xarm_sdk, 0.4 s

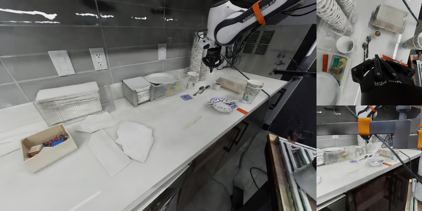R 518 -334 181, -4 -38 -92, -99 11 0, 1. Camera 388 502 402, 46 -71 -54, -84 -55 1
arm.set_servo_cartesian([518.2, -334.2, 181.5, -180.0, -22.4, -96.4])
arm.set_gripper_position(5)

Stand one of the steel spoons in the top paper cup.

arm.set_servo_cartesian([535.2, -317.6, 153.9, -180.2, -27.4, -96.7])
arm.set_gripper_position(381)
